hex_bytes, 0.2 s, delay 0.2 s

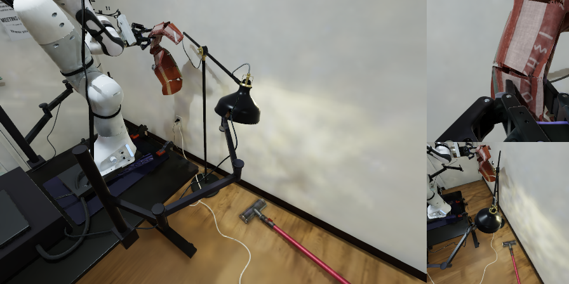R -338 327 1297, 74 1 67, 38 82 -44, 36. Camera 710, 0 65 76, 100 0 0

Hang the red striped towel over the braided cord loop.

7A286583F8767B67B0FFE
